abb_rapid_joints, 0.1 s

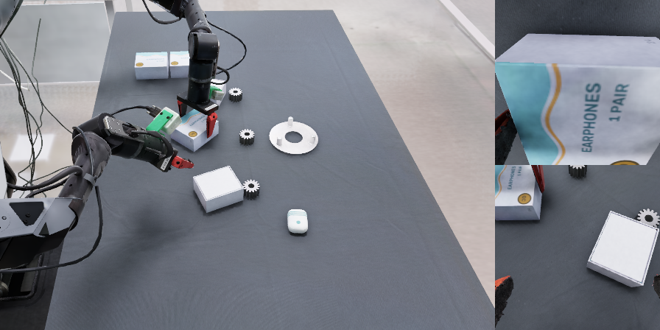R joints 9 108 -29 -67 -50 52, 324 -210 144, 52 49 -71, 69 -73 0, 99. L joints -19 168 -87 16 80 -125, 382 15 38, -12 -11 -99, 69 -72 0, 99. Camera 369 -921 820, 12 70 -71, 99 -14 4
T_ROB_R: MoveAbsJ [9.4,107.8,-29.4,-67.2,-50.5,52.4], vmax, fine, tool0;
T_ROB_R: g_MoveTo 99.1;
T_ROB_L: MoveAbsJ [-18.9,167.7,-87.2,15.7,80.4,-125.2], vmax, fine, tool0;
T_ROB_L: g_MoveTo 98.9;

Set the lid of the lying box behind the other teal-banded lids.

T_ROB_R: g_MoveTo 99.8;
T_ROB_L: MoveAbsJ [-18.4,167.5,-87.0,16.5,79.8,-125.2], vmax, fine, tool0;
T_ROB_L: g_MoveTo 93.4;
